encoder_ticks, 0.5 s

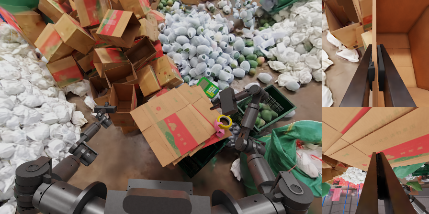R joints 149 -71 -67 -56 24 122 89, 608 -324 912, -2 62 -78, -100 -3 0, 0. L joints 46 76 -59 -18 6 23 -45, 771 483 575, 68 3 -73, 4 -100 0, 3. Camera -32 -8 2031, 49 2 -87, 6 -100 1
3745,1244,1287,1411,2317,3431,3066,0,2575,2914,1373,1844,2118,2307,1534,3

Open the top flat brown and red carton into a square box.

3745,1244,1287,1411,2317,3431,3066,0,2577,2913,1373,1839,2118,2309,1534,39
